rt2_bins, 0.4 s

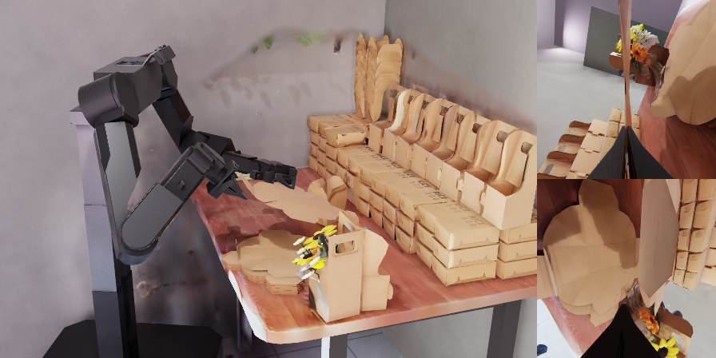R 330 -116 199, 67 21 -71, 69 17 70, 0. L 446 91 148, 40 -92 5, -24 -15 -96, 2. Camera 563 -1705 835, -10 93 -34, 99 10 0

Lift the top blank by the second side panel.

0 128 128 128 128 128 128 255 128 128 137 128 128 128 255
